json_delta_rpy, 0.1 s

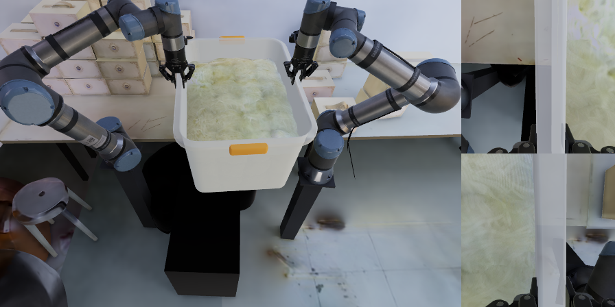R 175 -313 378, 0 1 -100, 15 -99 -1, 27. L 101 159 376, -1 -1 -100, 15 -99 1, 27. Camera -777 -98 1057, 63 3 -78, 8 -100 2

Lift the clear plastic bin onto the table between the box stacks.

{"right": {"position": {"x": 4.8, "y": -1.2, "z": 0.2}, "rotation": {"roll": 0.0, "pitch": 0.0, "yaw": -0.1}, "grip": 0.00}, "left": {"position": {"x": 5.2, "y": -1.0, "z": 0.0}, "rotation": {"roll": 0.1, "pitch": 0.0, "yaw": -0.3}, "grip": 0.00}}
